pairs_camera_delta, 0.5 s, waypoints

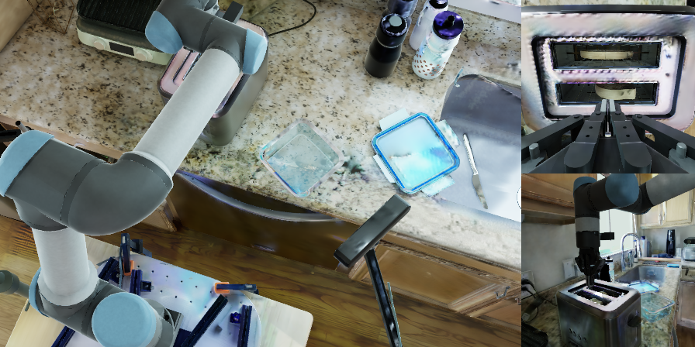R -134 -299 1446, -5 31 95, -45 84 -30, 1. Camera 1508, 0 -33 -94

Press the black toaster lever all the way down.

position x=-8 y=+12 z=-7 rotation rx=+2.8 ry=+2.6 rz=+4.5 grip=-1
